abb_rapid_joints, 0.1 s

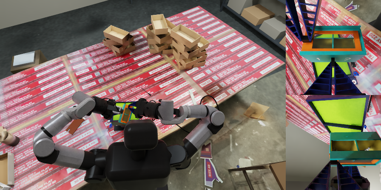R joints -98 -77 38 -138 91 -57 -68, 317 36 315, 49 66 -57, -87 33 -36, 16. L joints -4 132 34 -116 -25 -61 -15, 300 107 280, 15 -54 -83, -88 31 -36, 7. Camera -200 -37 1220, 55 -1 -83, -6 -100 -3
T_ROB_R: MoveAbsJ [-97.6,-77.0,38.5,-138.2,91.4,-57.0,-67.5], vmax, fine, tool0;
T_ROB_R: g_MoveTo 16.3;
T_ROB_L: MoveAbsJ [-3.9,132.3,34.4,-116.2,-25.1,-61.1,-15.0], vmax, fine, tool0;
T_ROB_L: g_MoveTo 6.8;

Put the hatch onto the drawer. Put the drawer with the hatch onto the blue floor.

T_ROB_R: MoveAbsJ [-98.0,-76.7,38.6,-138.9,91.5,-57.2,-66.7], vmax, fine, tool0;
T_ROB_R: g_MoveTo 0.0;
T_ROB_L: g_MoveTo 0.0;
